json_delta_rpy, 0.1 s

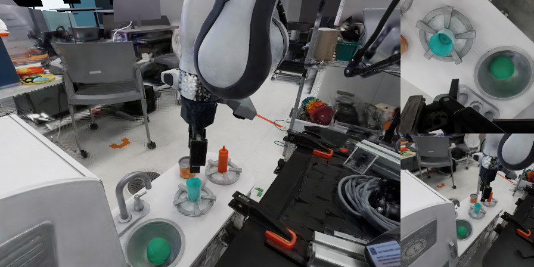R 517 59 242, 8 2 -100, -66 75 -4, 81. Camera 240 375 568, 54 -66 -52, -77 -63 0

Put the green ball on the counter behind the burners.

{"arm": {"position": {"x": 5.8, "y": 16.0, "z": -19.2}, "rotation": {"roll": 0.1, "pitch": 0.2, "yaw": 2.6}, "grip": 0.92}}
